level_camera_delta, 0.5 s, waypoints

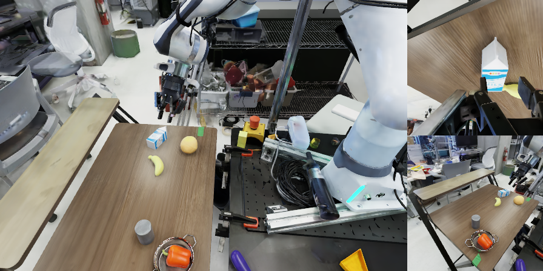R -152 566 720, -28 82 -50, 87 0 -49, 42. Camera 626, 0 67 74, 100 0 0

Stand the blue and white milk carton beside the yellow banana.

R480560467500499500521
